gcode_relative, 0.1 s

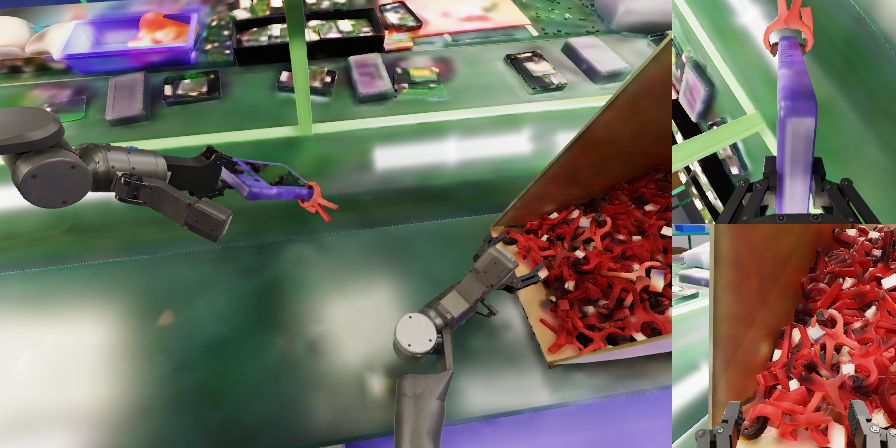R 376 -584 146, 47 -88 -1, -88 -47 8, 72. L 540 -98 238, 44 -56 -70, -44 55 -71, 22. Camera 155 -225 688, 51 -7 -86, -13 -99 0

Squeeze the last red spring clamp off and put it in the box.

T1 G91 G1 X4.7 Y23.2 Z0.5 A-2.4 B1.3 C7.1 S72.4
T2 G91 G1 X0.0 Y0.0 Z0.0 A0.0 B0.0 C0.0 S0.0
